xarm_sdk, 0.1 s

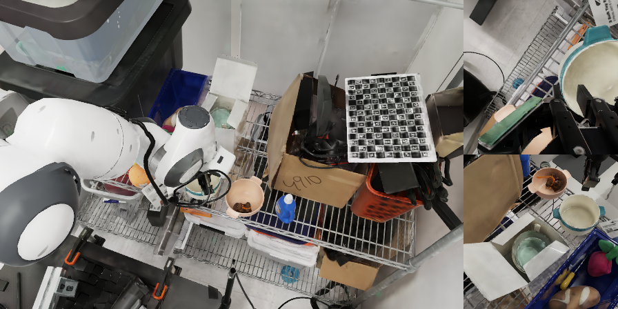R 591 -113 109, 5 3 -100, 76 65 5, 24. Camera 158 -366 1038, 51 20 -84, 37 -93 1
arm.set_servo_cartesian([591.1, -113.1, 108.5, 177.0, 0.6, 130.7])
arm.set_gripper_position(231)

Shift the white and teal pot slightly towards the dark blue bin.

arm.set_servo_cartesian([592.8, -116.6, 100.9, 176.7, -0.2, 130.1])
arm.set_gripper_position(233)
